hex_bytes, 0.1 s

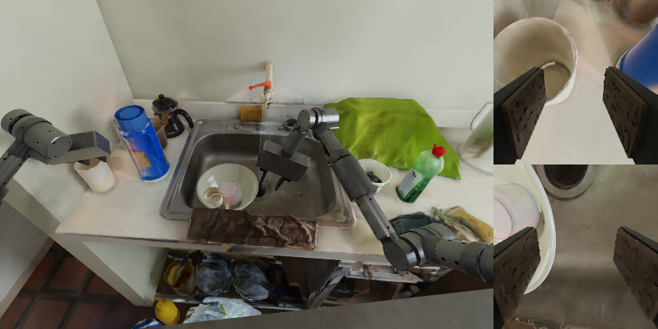R 75 638 540, -26 96 8, 93 27 -26, 50. L -476 502 526, -15 83 53, 96 0 27, 39. Base. Head -6 45. Camera 657, -1 71 70, 100 1 0

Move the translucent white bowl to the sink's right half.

7AC79882A8228068105BF8008008008008008007B6800800800800800
